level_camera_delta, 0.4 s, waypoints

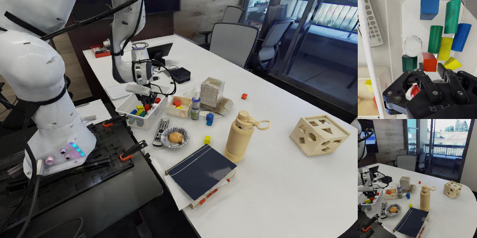R -195 628 842, 0 100 -1, -94 0 33, 40. Camera 684, 0 66 75, 100 0 0

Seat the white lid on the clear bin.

R495428498500501500501
